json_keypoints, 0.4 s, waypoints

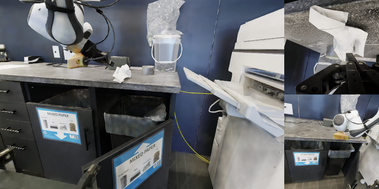R 683 74 85, 72 -46 -52, 44 88 -17, 0. Camera 13 -235 162, 93 20 -31, 22 -98 2
{"arm": {"points": [596.2, 129.1, 147.0, 678.3, 65.3, 86.3, 687.1, 82.9, 83.0]}}

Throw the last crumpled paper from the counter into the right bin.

{"arm": {"points": [605.8, 131.6, 142.0, 677.4, 48.8, 84.5, 704.9, 101.2, 74.6]}}
